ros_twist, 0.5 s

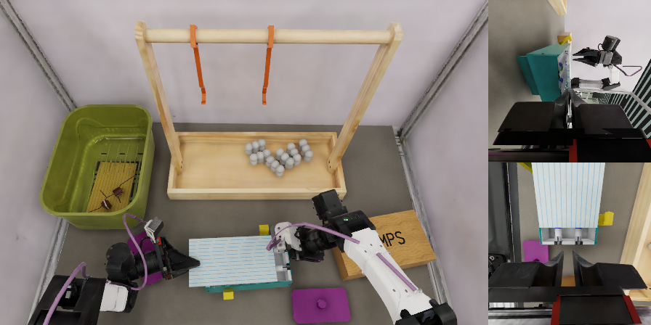R 261 -145 126, -5 61 -79, 100 9 0, 20. L 238 122 120, 36 -93 -10, 3 -9 100, 4. Camera 4 -2 1050, 50 0 -86, 1 -100 1

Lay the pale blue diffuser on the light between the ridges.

right_twist: {linear: {x: 0.000, y: 0.000, z: 0.000}, angular: {x: 0.00, y: 0.00, z: 0.00}}
right_gripper: {position: 0.020}
left_twist: {linear: {x: -0.001, y: 0.000, z: -0.001}, angular: {x: 0.00, y: 0.00, z: 0.00}}
left_gripper: {position: 0.001}
